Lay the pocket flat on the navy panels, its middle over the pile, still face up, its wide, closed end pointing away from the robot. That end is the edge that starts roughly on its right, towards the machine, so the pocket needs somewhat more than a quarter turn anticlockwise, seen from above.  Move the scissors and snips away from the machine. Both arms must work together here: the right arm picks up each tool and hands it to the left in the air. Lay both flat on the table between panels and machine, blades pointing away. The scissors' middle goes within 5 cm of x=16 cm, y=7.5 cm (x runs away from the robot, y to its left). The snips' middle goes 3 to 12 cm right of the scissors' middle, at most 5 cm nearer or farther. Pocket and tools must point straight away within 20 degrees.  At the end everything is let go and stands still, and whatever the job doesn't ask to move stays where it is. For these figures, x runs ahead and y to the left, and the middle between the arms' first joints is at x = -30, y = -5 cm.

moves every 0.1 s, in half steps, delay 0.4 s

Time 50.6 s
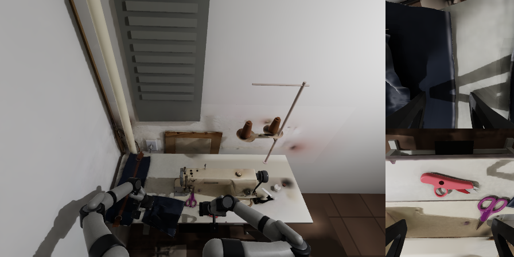C544 R538770367499597526400499498089e593681300 L445798382511599496404512527046e415696329

L497500499500500500460
L497500499500500500460
L497502499500500500468
L495508492498500501487
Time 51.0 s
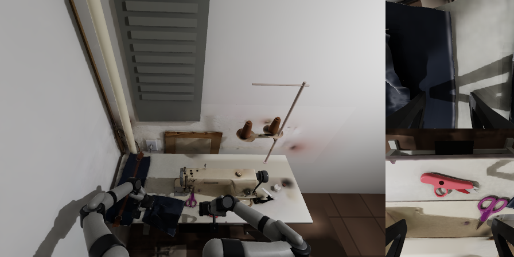C544 R538770367499597526400499498089e593681300 L446798382512599497404512527046e415696329

L494506494498500501492
L495502496498500501492
L495502496498500501492
hold
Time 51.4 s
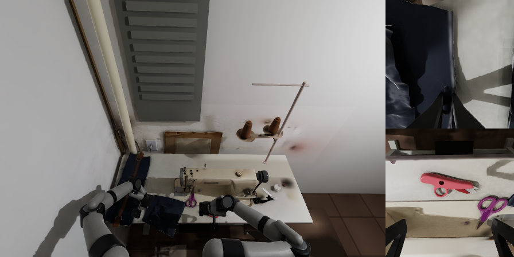C544 R538770367499597526400499498089e593681300 L446797383512599497405512527009e415695329

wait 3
L490490499
L483478499501498502492
L464450500
L443424504501494502492
L425406513503490501492
L427402512503488501492
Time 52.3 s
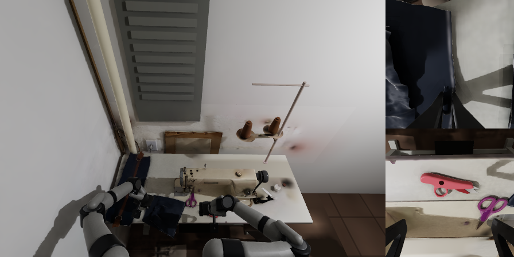C544 R538770367499597526400499498089e593681300 L446797382512599497405513527008e415695329

L425406520502480499492
L422410534502474499492
L414416551502462499492
L411420558502454499492
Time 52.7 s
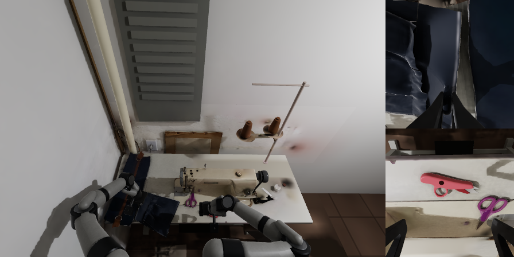C544 R538770367499597526400499498089e593681300 L436785382511599497404511525008e411687325

L430436553503448501492
L460450548502448499492
L484466537502448499492
L489478527502446499492
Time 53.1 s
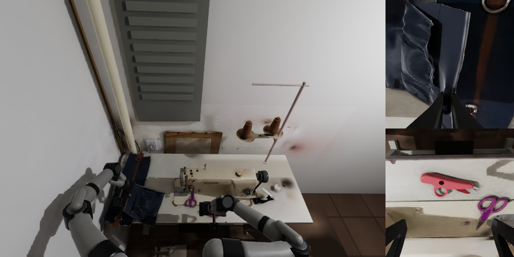C544 R538770367499597526400499498089e593681300 L420769388511599499401511505008e410680323

R497502499499506498500 L493484522503444501492
R494502499499516498500e493494504 L494484520503442501492
R491506497497536499488e493496504 L493486512503440501492
R486506497498548501488 L482490502503438501492
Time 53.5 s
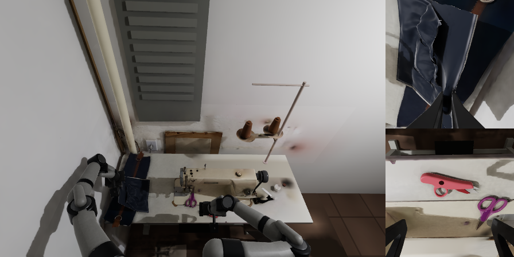C544 R538770367499597526400499498089e593681300 L410761395511599503406511467008e413676325

R483504499500554500483 L483496492503438501492
R477510486497556502490 L492498488503438501492
R476514485495558503484 L499500484502440499492
R477516484495558503490 L500504481502442499492
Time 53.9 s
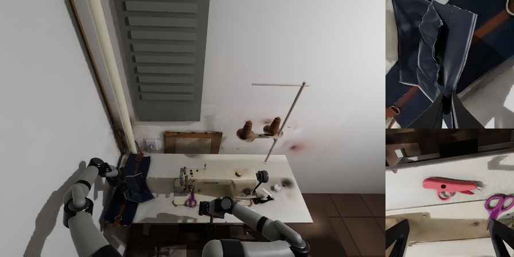C544 R538771367504597525401500517080e593681300 L411761398509599507427511433008e412672321

R474518486495558503484 L497516473502448499492
R471518485495558503490e480532539 L498526468502452499492
R471520485493558504495e474532544 L497542459502464499492
R475518490495556503500 L495556453502476499492
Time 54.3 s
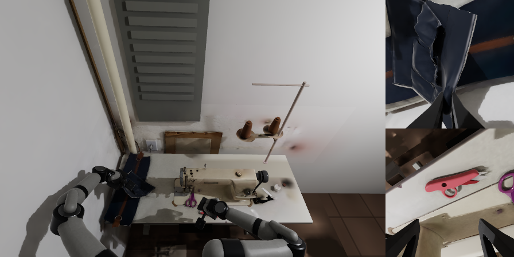C544 R536772368514596523417499556059e592685303 L412763396504599511461512409008e408668315

R478512503499558503500 L492566451502486499492
R475520495495558503500 L492576443499490498492
R475528490495558503500 L490572449499492498492
R474526493495558503500e449530550 L490566456
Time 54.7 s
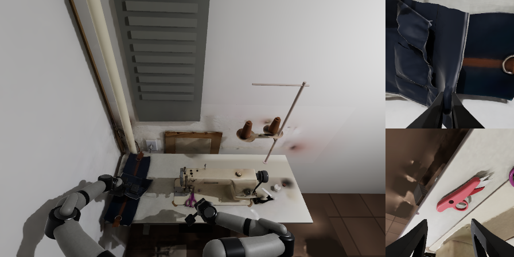C544 R532776366520597514448499586045e588692310 L413770389501599512487512402008e407667312

R471524493495554503500e448522548 L491552468
R474518500497552502500 L491542475
R476510504499538503500 L491524487
R481510496498526504500 L491514494
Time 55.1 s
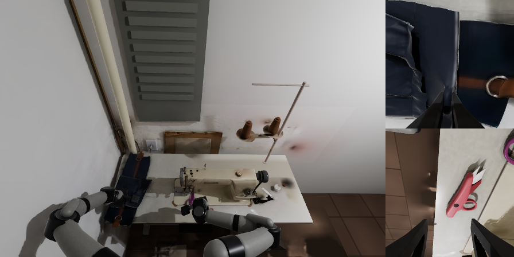C544 R529779366522597504490498599045e581700318 L413785380501599512491512401008e404672312

R487506492497512502500 L493504500501498502527
R493504497 L494500502501498502527
R494500499 L494498502501498502522
R497496502 L495498503501498502506
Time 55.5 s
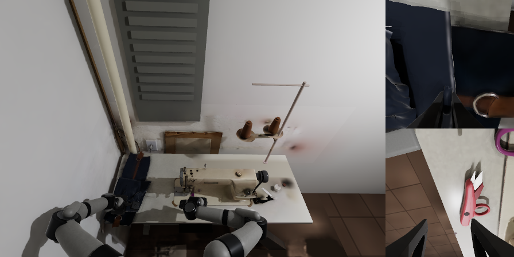C544 R526782367522598497522499598045e573704326 L413793375502599512492512401008e404676313

L495498503
L497498502
R498500497 L497498502
L498498504
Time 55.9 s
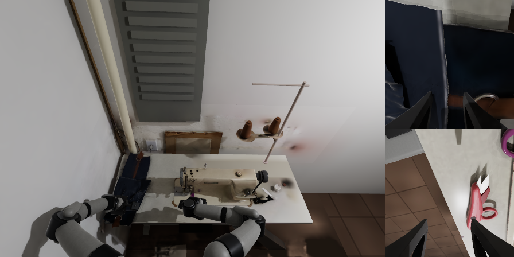C544 R525784366521598495525500597045e571704327 L412793375501599512493512401033e403676313

hold
hold
hold
hold
R504506507 L501488497
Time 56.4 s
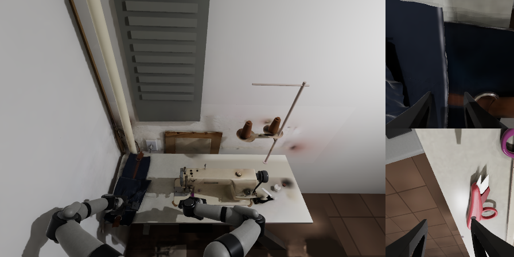C544 R525783366521598494525500597045e571703327 L412793375500599512493512401034e403676313

R509512511500498500500 L499474496
R518526524500494500500 L507452488501506502500
R526538533501492502500 L507434481501510504500
R534546533500494500500 L526440466503524512500
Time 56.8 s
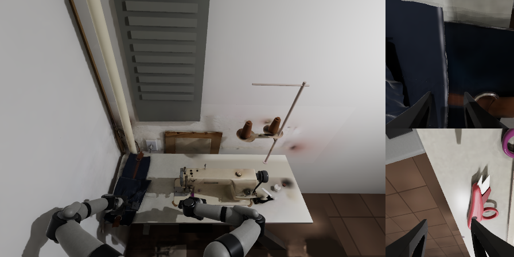C544 R525784366521598494526500597045e571703327 L412793375500599512493512401034e403675312

R533546529500494500500 L541450461508536519500
R521538522 L564464451509546521500
R512532514 L571470451510550522500
R504526507 L576472455511552524506
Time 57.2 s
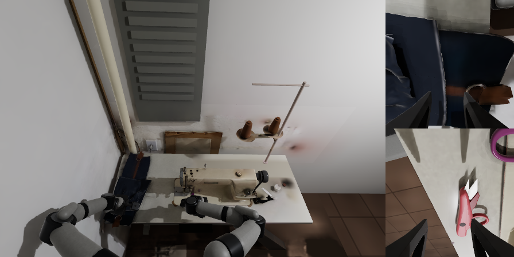C544 R528788371521598495522500598045e572705327 L415785372499599513486513402034e403669309

R501520504 L589472456508556523506e511480495
R495514503 L590472455508558523506e511486498
R498512504 L580476447506554524500
R497508502 L566480447508550526500
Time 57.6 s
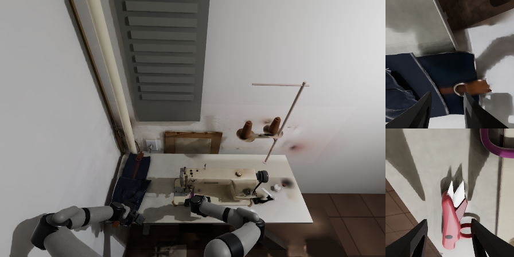C544 R533795375521598495521500598045e572708326 L425779361488597520455513412035e405661304

R497506502 L578478451508550523500
R498504504 L560482468505538516500e521494517
R498502504e498494504 L538490478502526513500e505504508
R498502504e498492504 L511498488500510507500
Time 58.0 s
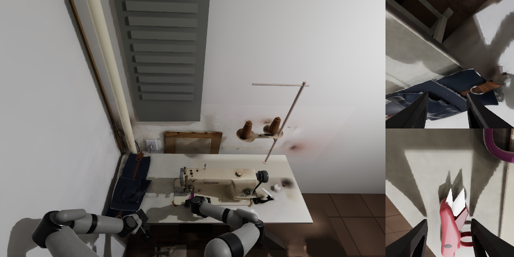C544 R533798375521598495521500598045e572710326 L441774351482593532424507436041e409657304

L502500492
L499502496
hold
hold
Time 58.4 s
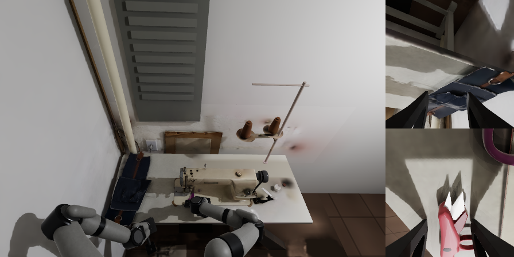C544 R533799375521598496521500598045e571711326 L451771346481589540410500456041e414655308

hold
hold
R500500500500498500460
R500500500500498500460 Le491506497
R501500502500500500468 Le491506497
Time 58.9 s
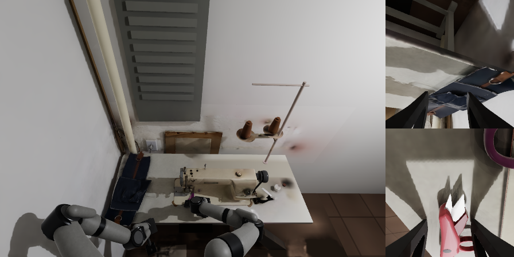C544 R533799375521598496520500598045e571710326 L452771345481589540410500456041e414655308

R502500499500500500483
R502500499500500500483
R500500500500500500483
R499490496
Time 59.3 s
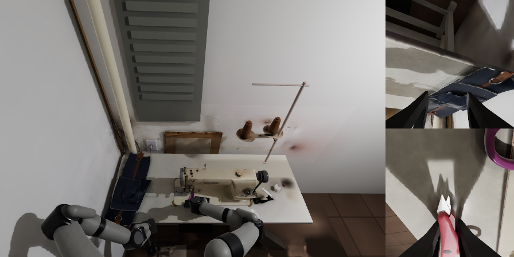C544 R533799375521598496519500598017e571710326 L452771345480589540410500457041e413656308

R500480493
R488460486498494501490
R481446482498490501490 Le482512490
R447444477498474504490 Le476516489
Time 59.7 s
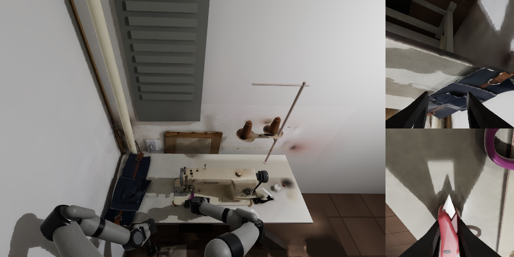C544 R533799375521598496519500598017e571709326 L452771345480590540410500456041e413656307

R419448479499462506490 L499502496
R395454478498450508490
R378452485499444510490
R384456490499454510490 Le478516488
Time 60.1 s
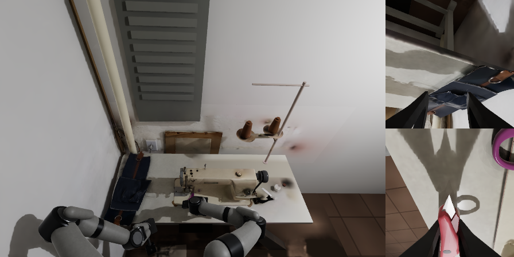C544 R529792372520598497512500599017e572704327 L452771345480589540410500456041e411657307

R390460493497466509490 Le474520486
R406464499495486510490
R417466504494502509490
R437472517493526507490
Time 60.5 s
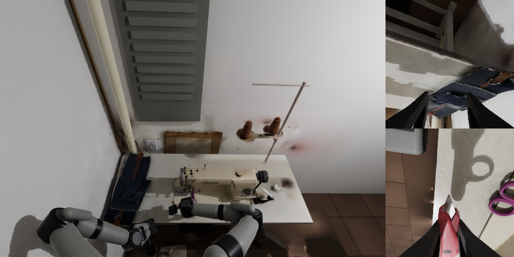C544 R509783368515599501480502598017e567698330 L452771345480589540410500456041e410658306

R445478515488538508490 Le480518487
R449476521487550509490 Le477520486
R455484515484554508490 L499502498
R454484518485556510490 L513496508499496503500
